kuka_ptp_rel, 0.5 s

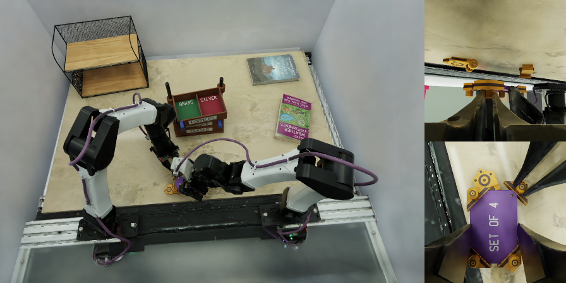R joints 69 84 31 15 -4 -4, 116 33 52, 20 75 -63, 97 -26 0, 60. L joints -32 115 73 -67 25 -56, 172 78 55, -48 -21 -85, 47 -88 -4, 11. Camera -166 -35 902, 47 -3 -88, -8 -100 -1

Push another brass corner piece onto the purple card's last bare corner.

R: PTP_REL {A1 0.06, A2 0.21, A3 0.05, A4 0.21, A5 -0.14, A6 0.16}
R: GRIP(18.7)
L: PTP_REL {A1 -0.06, A2 0.09, A3 0.04, A4 0.05, A5 0.56, A6 -0.09}
L: GRIP(0.0)
